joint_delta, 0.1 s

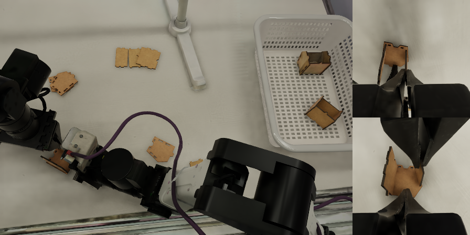R joints 69 123 49 56 1 0, 189 169 21, 36 88 -31, 93 -38 0, 0. L joints -19 85 51 -55 -3 -97, 221 204 55, 3 5 -100, 98 -21 2, 2. Camera 21 5 719, 37 -9 -93, -2 -100 9

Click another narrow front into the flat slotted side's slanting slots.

R501493503516500502500 L499504501497499498498
